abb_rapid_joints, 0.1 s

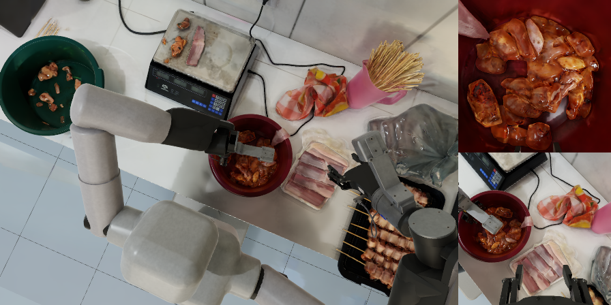R joints 11 123 25 -99 62 66 79, 343 -273 408, 39 35 -85, 73 -68 6, 55. L joints -128 12 126 -113 -123 54 0, 295 12 62, -1 -2 -100, -97 -22 1, 46. Camera 190 -41 1078, 11 4 -99, 38 -93 0
T_ROB_R: MoveAbsJ [11.5,122.6,24.7,-98.6,61.7,66.0,78.5], vmax, fine, tool0;
T_ROB_R: g_MoveTo 55.3;
T_ROB_L: MoveAbsJ [-128.4,11.7,126.3,-112.6,-122.6,53.8,0.0], vmax, fine, tool0;
T_ROB_L: g_MoveTo 46.3;

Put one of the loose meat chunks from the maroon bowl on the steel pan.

T_ROB_R: g_MoveTo 55.6;
T_ROB_L: MoveAbsJ [-129.2,9.6,128.1,-112.5,-122.7,52.2,-0.3], vmax, fine, tool0;
T_ROB_L: g_MoveTo 47.5;
